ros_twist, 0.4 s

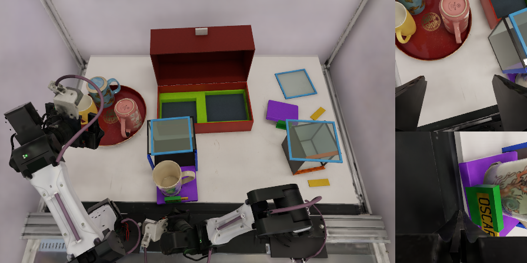R 47 108 22, 60 58 -55, 73 -13 67, 0. L 214 340 303, 79 -21 -58, -26 -97 0, 86. Camera -174 9 981, 49 2 -87, 1 -100 -1

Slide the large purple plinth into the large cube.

right_twist: {linear: {x: 0.064, y: 0.012, z: 0.020}, angular: {x: 0.07, y: 0.01, z: -0.01}}
right_gripper: {position: 0.000}
left_twist: {linear: {x: -0.001, y: 0.000, z: -0.001}, angular: {x: 0.00, y: 0.00, z: 0.00}}
left_gripper: {position: 0.086}
